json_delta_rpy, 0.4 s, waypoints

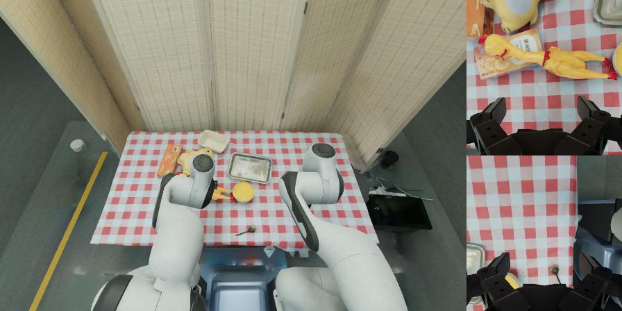R 320 -247 296, -3 -2 -100, -100 -1 3, 85. L 391 179 224, 20 16 -97, -1 -99 -17, 85. Camera -83 10 1198, 56 2 -83, 4 -100 0

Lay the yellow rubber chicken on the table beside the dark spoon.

{"left": {"position": {"x": 24.4, "y": -25.7, "z": -30.6}, "rotation": {"roll": -3.1, "pitch": -3.6, "yaw": 29.3}}}
